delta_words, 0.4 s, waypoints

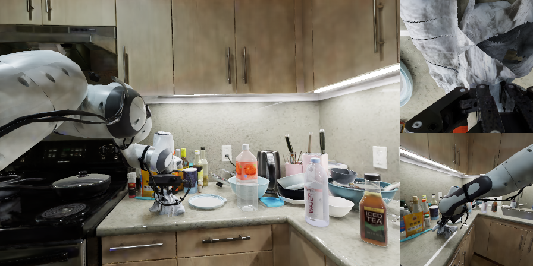R -178 317 944, -7 92 39, -99 -3 -11, 14. Camera 369, 0 1 100, 100 3 0

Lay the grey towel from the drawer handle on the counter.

R right 2 down 5 near 3 tipnear 2 cw 1 tipright 2 close 14
